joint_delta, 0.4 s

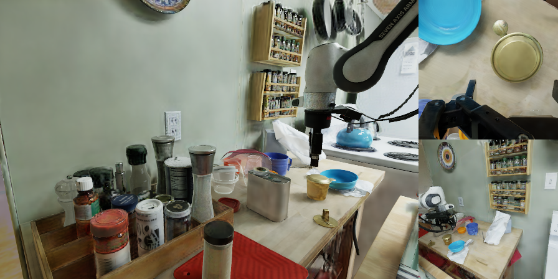R joints 10 -21 5 -165 -1 144 -12, 332 77 113, -1 -3 -100, -44 90 -2, 88. Camera 56 772 321, 73 -65 -20, -67 -75 1

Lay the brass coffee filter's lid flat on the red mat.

R518492480461517540447500
